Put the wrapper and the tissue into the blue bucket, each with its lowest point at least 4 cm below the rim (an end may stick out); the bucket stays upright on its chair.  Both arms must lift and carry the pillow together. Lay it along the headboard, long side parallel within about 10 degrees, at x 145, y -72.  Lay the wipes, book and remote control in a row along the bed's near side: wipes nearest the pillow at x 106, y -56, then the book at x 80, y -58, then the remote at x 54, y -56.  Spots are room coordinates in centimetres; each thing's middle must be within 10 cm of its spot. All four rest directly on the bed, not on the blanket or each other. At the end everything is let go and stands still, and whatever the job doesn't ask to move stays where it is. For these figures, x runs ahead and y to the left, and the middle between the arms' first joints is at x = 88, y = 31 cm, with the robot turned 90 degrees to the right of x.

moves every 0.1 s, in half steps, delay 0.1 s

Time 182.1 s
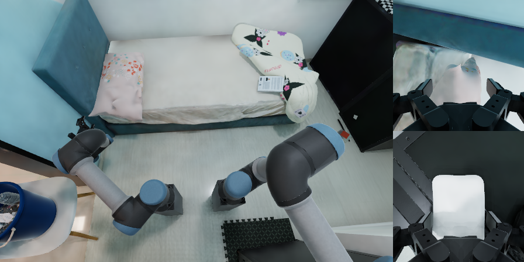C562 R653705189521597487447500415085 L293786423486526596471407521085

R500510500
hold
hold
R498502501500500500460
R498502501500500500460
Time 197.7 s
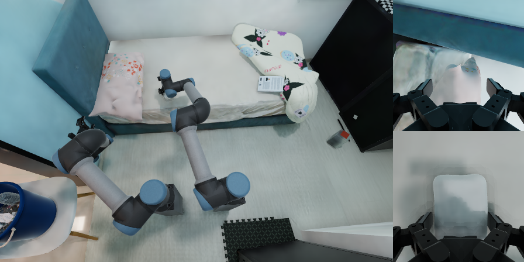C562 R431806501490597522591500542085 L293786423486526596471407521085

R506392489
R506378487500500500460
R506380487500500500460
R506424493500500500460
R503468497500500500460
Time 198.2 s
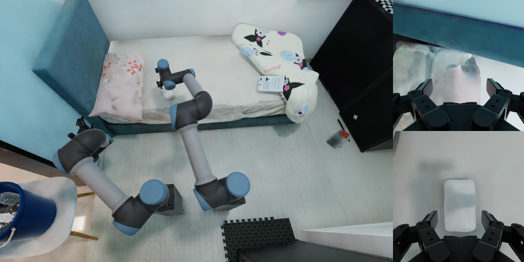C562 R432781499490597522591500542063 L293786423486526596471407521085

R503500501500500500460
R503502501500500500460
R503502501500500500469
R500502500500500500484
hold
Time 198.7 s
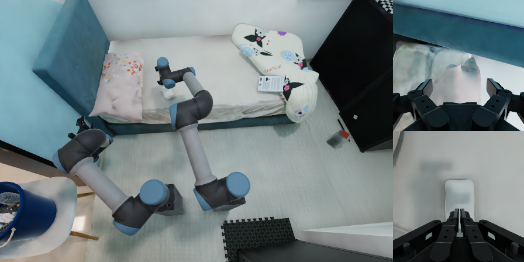C562 R432779498490597522591500542003 L293786423486526596471407521085

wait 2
R506502504
R522502517502498499499
R545502538503494497499
R570504558505492496499
R595506576506490493499
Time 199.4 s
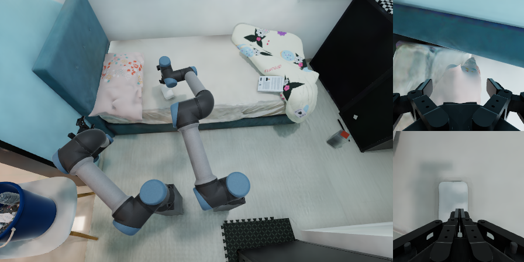C562 R437779503490597523590499544001 L293786423486526596471407521085

R622508589508488493499
R647510599509484490499
R673510604508482488499
R694510604509480486499
R716510604509480484499
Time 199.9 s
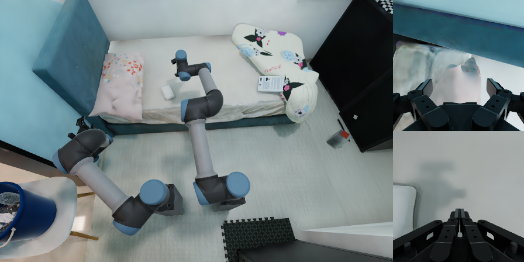C562 R468779524494596529584489554001 L293786423486526596471407521085

R736512595510480481499
R754512586509478479499
R770512571508478477499
R781512558506476476499
R789512538505478474499
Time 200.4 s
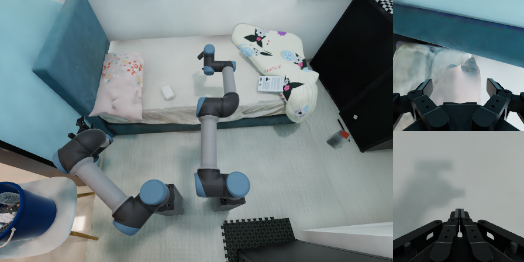C562 R524780544503593536570472565001 L293786423486526596471407521085

R796512518502478473499
R796512498502478471499
R794510482500478472499
R784510462497478471499
R776508446495480472499
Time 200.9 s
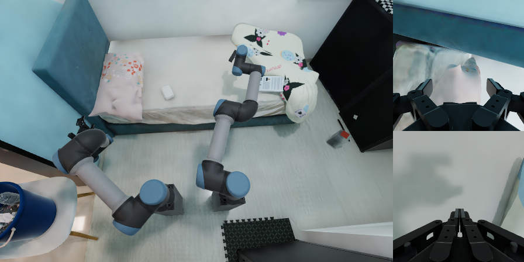C562 R597780545518590540548457576001 L293786423486526596471407521085

R759510431495482472499
R743504423494484474499
R723498416494484474499
R702494413493486477499
R678494412492488480499
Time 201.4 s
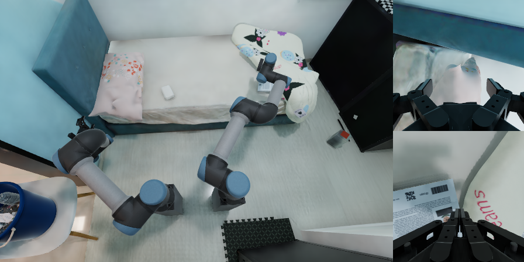C562 R651783527530587538528453584001 L293786423486526596471407521085

R653490420493490481499
R628492426493490483499
R600492439495492487499
R574492453496494491499
R545492471498498494499
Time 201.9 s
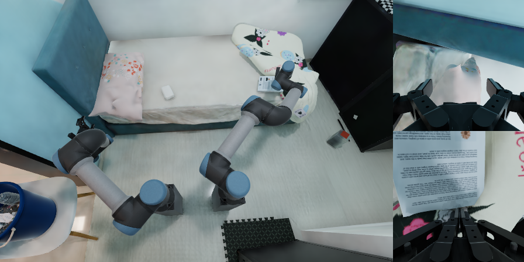C562 R678782511538585536517455588001 L293786423486526596471407521085

R521492487
R507492497
R504494499
R504496499
R504496499
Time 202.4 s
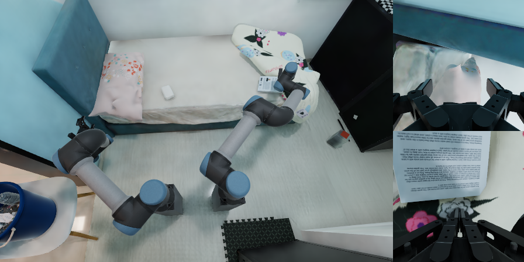C562 R680782510538585536516456588001 L293786423486526596471407521085

R504494500
hold
hold
hold
hold
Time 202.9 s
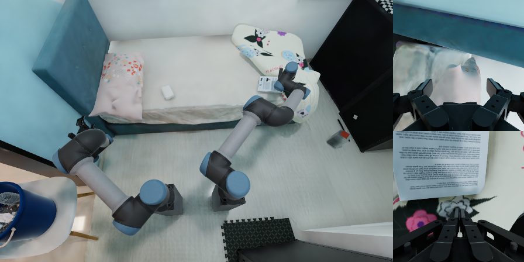C562 R681781510539585536516455588001 L293786423486526596471407521085

R500502500
R498504501502498499499
R499506503
R499508503504498500499
R499506503
R496510501
R495506504503500501499
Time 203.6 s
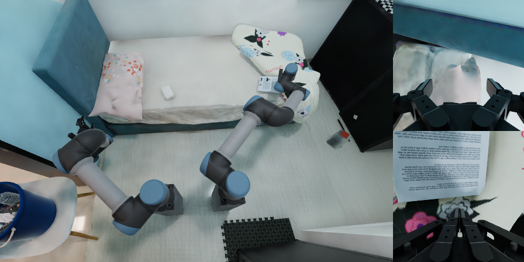C562 R681782510539584538515453587001 L293786423486526596471407521085

R495508504
R495510504504500500499
R494512502
R494514502
R495510504503498501499
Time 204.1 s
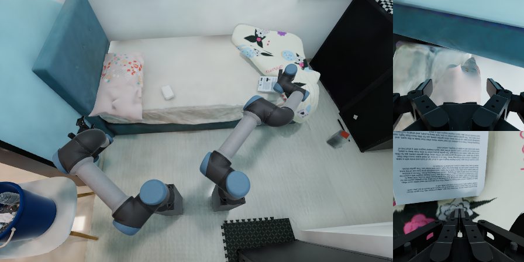C562 R681783511539583540515451586001 L293786423486526596471407521085

R493512505
R493514503504498500499
R494514502
R494514502
R496510501
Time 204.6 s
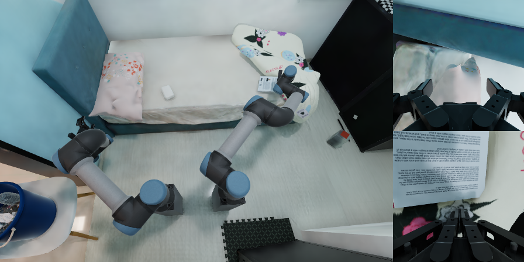C562 R681784511539582542514449585001 L293786423486526596471407521085

R496514500
R496516500
R496516501
R496516501
R496516501
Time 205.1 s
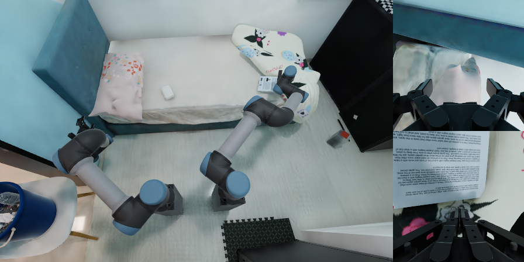C562 R681784511539582542514449585001 L293786423486526596471407521085

R496516500
R497516499
R497516499
R497518499
R496518501
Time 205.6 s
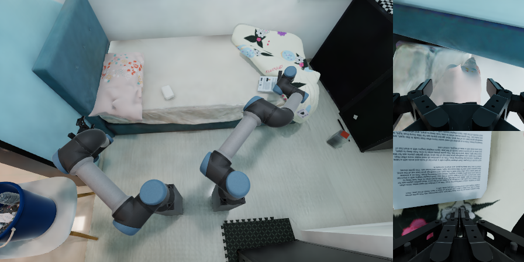C562 R681785511539582542514449585001 L293786423486526596471407521085

R496518501
R498518501
R497518499
R497518499
R497518499
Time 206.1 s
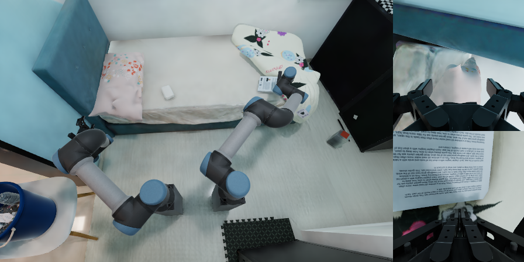C562 R681787511539582543514449585001 L293786423486526596471407521085

R497518499
R497518499
R499518498
R499520498
R499518498
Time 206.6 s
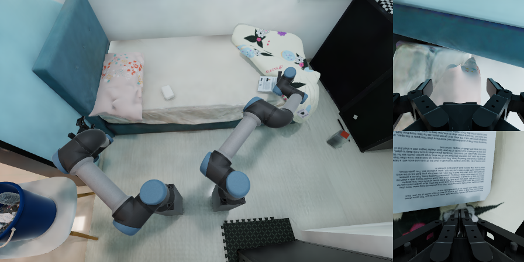C562 R681788511539582543514449585001 L293786423486526596471407521085

R500500500
R500500500
hold
R500506500
R498506501
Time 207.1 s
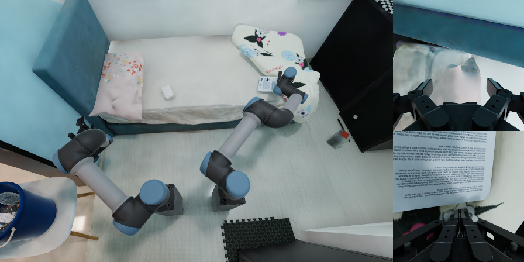C562 R682787511539582542514449585001 L293786423486526596471407521085

R497504499
R496504500
R494504500
R493502503
R491502504
R491500504
R489498504
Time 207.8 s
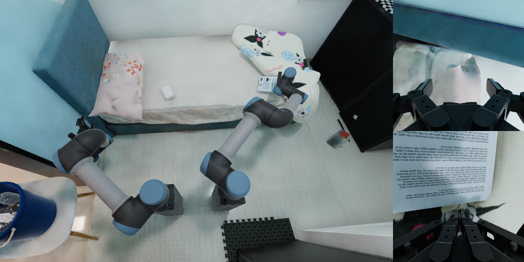C562 R681788511539582542515450585001 L293786423486526596471407521085

R487498505
R485498506
R485498506
R485498506
R486496508
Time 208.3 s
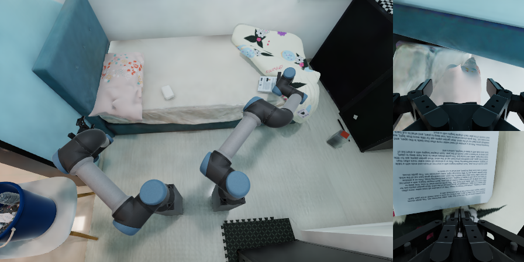C562 R680788511539582542515450585001 L293786423486526596471407521085

R488496507
R490498506
R490500506
R490500506
R490502506
R491504506
R490506506
R489508504
R489512504
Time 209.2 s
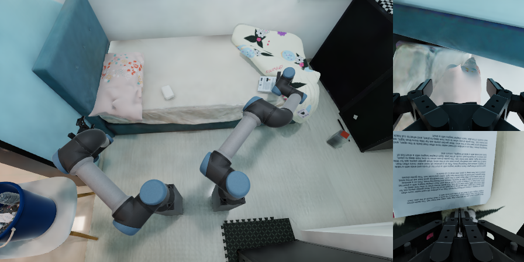C562 R680788511539582542515449585001 L293786423486526596471407521085

R489512504
R489512504
R489514504
R488514503
R489514504
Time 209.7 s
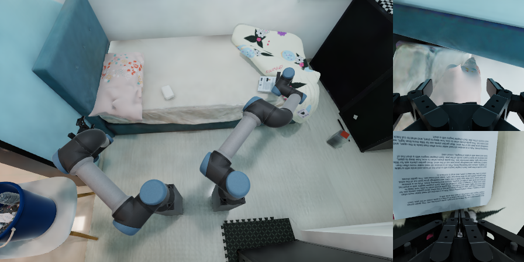C562 R679789511539582542514449585001 L293786423486526596471407521085

R486514503
R489510504
R488514503
R489510504
R489510504
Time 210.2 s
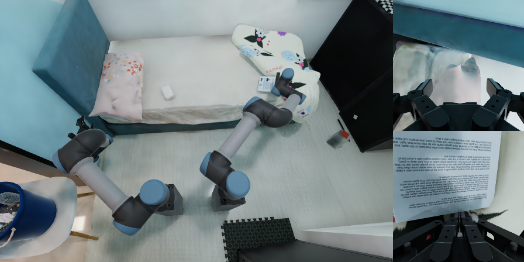C562 R679790511539582542515449585001 L293786423486526596471407521085

R489512504
R489516504
R491512504
R493510503
R493510503
R493510503
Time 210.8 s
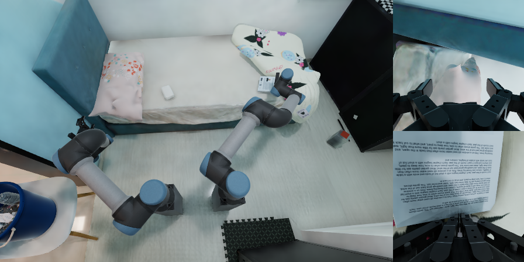C562 R678791512539582542514449585001 L293786423486526596471407521085

R493512503
R493512503
R493512503
R491510504
R491510504
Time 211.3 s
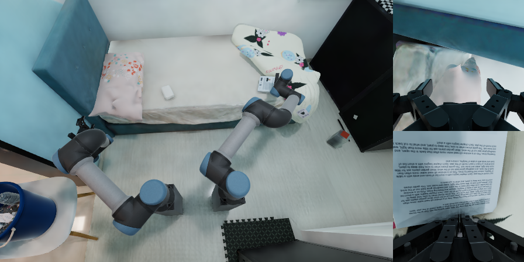C562 R678792512539582542515449585001 L293786423486526596471407521085

R491510504
R492512501
R490514502
R494512500
R494510502
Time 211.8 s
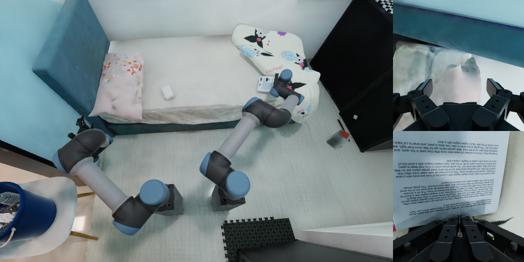C562 R677793512539582542514449585001 L293786423486526596471407521085

R494510502
R494510502
R494508500
R496506500
R496506501
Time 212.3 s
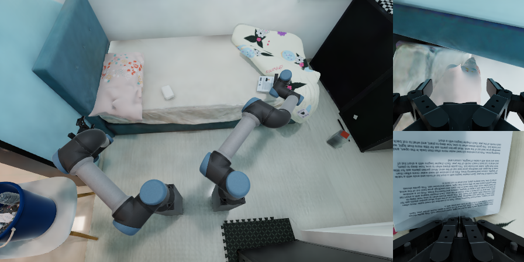C562 R677794512539582542514449585001 L293786423486526596471407521085

R496504501
R496504501
R496504500
R500500500
hold
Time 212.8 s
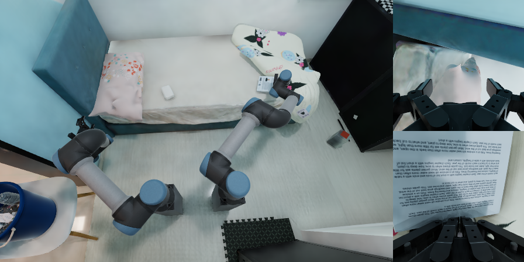C562 R677794512539582542514449585001 L293786423486526596471407521085

hold
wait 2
R498496501
R494492502
R483494500
R474496500
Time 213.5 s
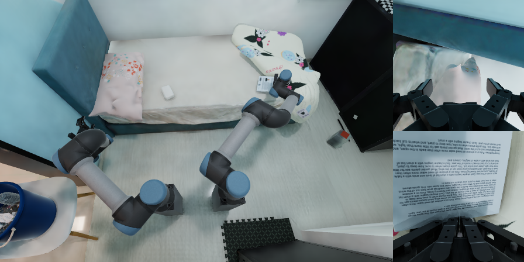C562 R676794512538582542514450585001 L293786423486526596471407521085

R468498500
R467498503
R467496503
R467496503
R468494502
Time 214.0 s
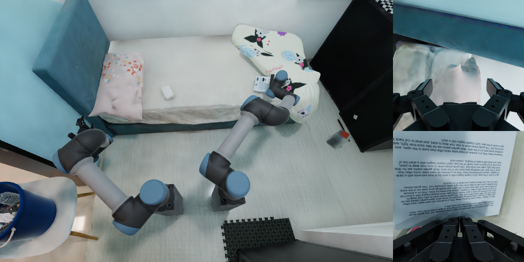C562 R669796512538582542515450585001 L293786423486526596471407521085

R468494502
R468494502
R468494502
R468492502
R468492502
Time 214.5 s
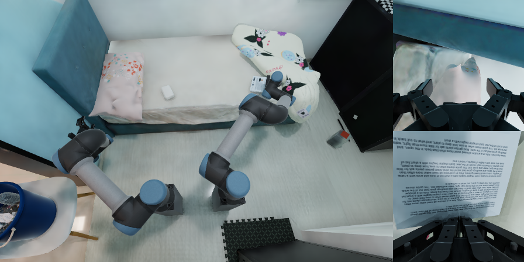C562 R662798511538583542515450585001 L293786423486526596471407521085

R469492504
R469490504
R469490504
R469490504
R469492504
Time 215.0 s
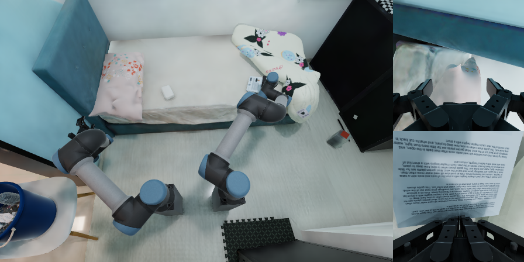C562 R654799511538583542515450585001 L293786423486526596471407521085

R468492502
R468492502
R469490504
R471490503
R477480503
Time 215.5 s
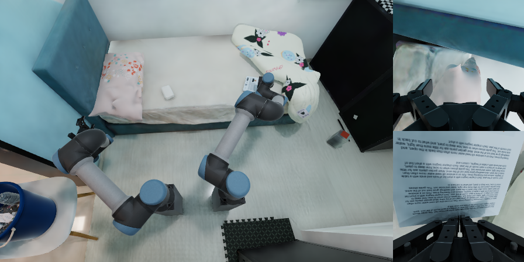C562 R647801511538583542515450585001 L293786423486526596471407521085

R486472503
R494470491491504506499
R501480480483506511499
R503484481484506509499
R507484484486504508499
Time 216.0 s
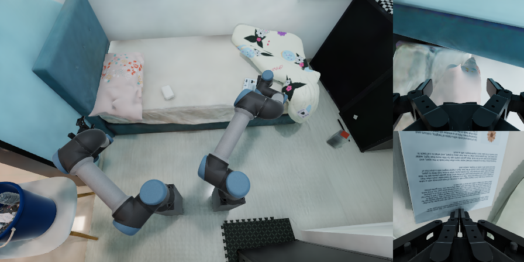C562 R644799508535587535518457588001 L293786423486526596471407521085

R509482484484504509499
R508480482483504511499
R510480483485506510499
R511482485486506508499
R511482485486506508499
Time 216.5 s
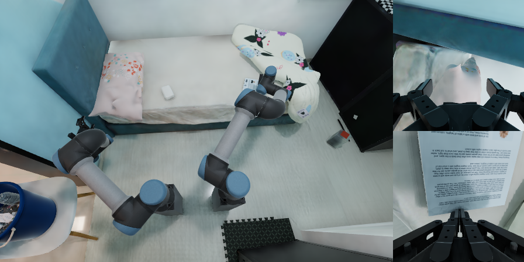C562 R644799504528594522524471593001 L293786423486526596471407521085

R510486487488504507499
R509490486490504506499
R508492488490504506499
R508494488491504506499
R509494490491504506499
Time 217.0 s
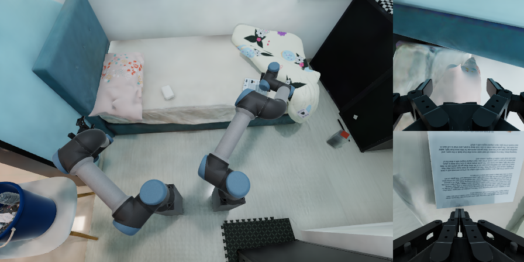C562 R645797501522597510528483595001 L293786423486526596471407521085

R508496488493502505499
R509498490493502505499
R508498493494502502499
R509498494494502502499
R506498493494502502499
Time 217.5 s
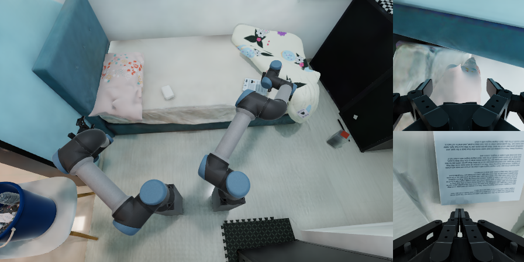C562 R645797499519598505530489595001 L293786423486526596471407521085

R506498493495502504499
R506498493495502504499
R506500493
R506500493494502502499
R505500491494502502499
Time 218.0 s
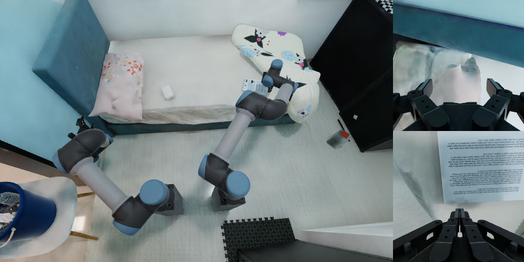C562 R645797498517599501531494595001 L293786423486526596471407521085

R508496493494502502499
R506498493496502501499
R508498493496502501499
R508498493495502504499
R506498493
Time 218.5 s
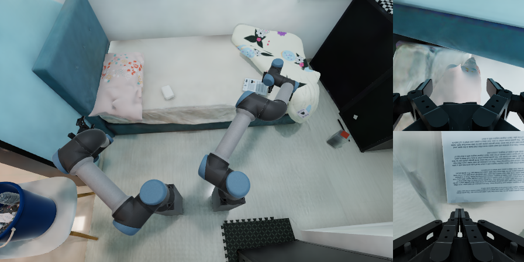C562 R645797496515599497532498595001 L293786423486526596471407521085

R507498497
R506500498
R506496500
R506498500
R504498500
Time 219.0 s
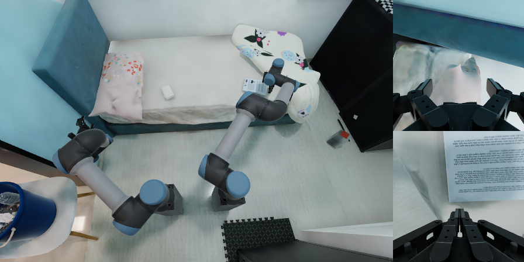C562 R645797495513599496532500595001 L293786423486526596471407521085

R504498500
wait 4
R499502498
R501502497
R501504497500498500499
R504500499
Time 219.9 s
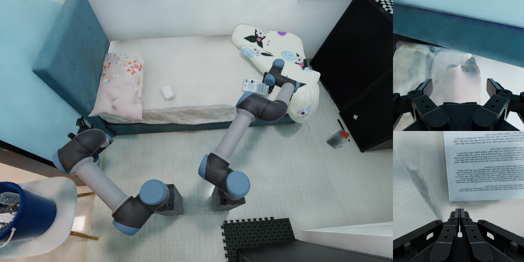C562 R646798495513599496532500595001 L293786423486526596471407521085

R501500497500496500499
R500500496
R501500497500496500499
R501500497
R502498499502496499499
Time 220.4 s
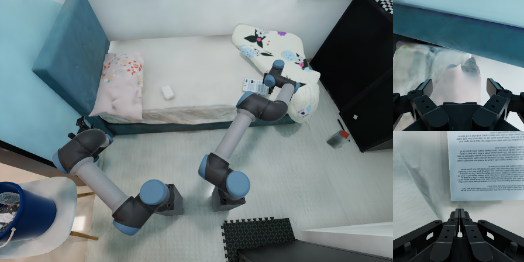C562 R646799494513599496529500596001 L293786423486526596471407521085

hold
R502498499
R500498500
R501498502
R501498502
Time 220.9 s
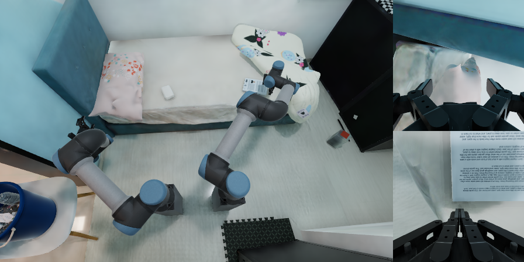C562 R646800494514599496528500596001 L293786423486526596471407521085

R501500502
R498504501
R498504501
R498506501
R498508501
R498510501
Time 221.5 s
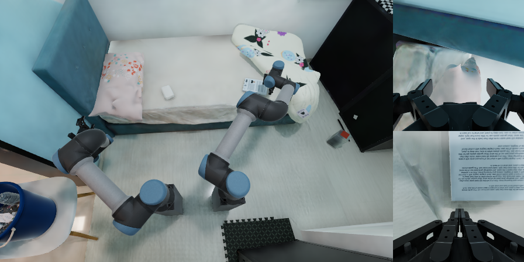C562 R647800494514599497528499596001 L293786423486526596471407521085

R497512499
R497510499
R497510499
R497512499
R497512499
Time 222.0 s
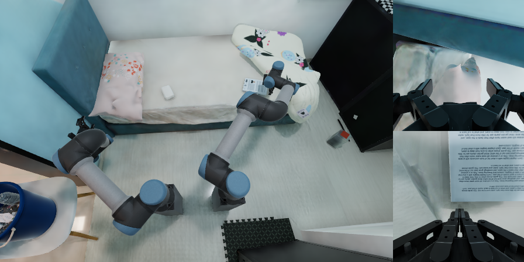C562 R647801494514599497528499596001 L293786423486526596471407521085

R497512499
R498512501
R498512501
R498512501
R497510499
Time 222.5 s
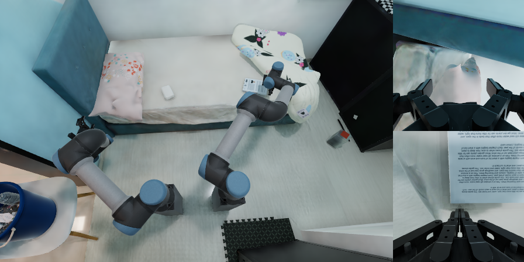C562 R647802494514599497528499596001 L293786423486526596471407521085

R497512499
R497510499
R497512499
R497512499
R497514499
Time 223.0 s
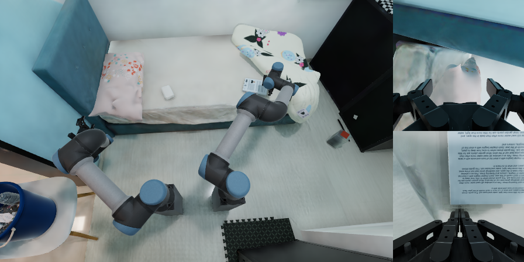C562 R647804494514599497528499596001 L293786423486526596471407521085

R497512499
R498512501
R498510501
R498512501
R497510499
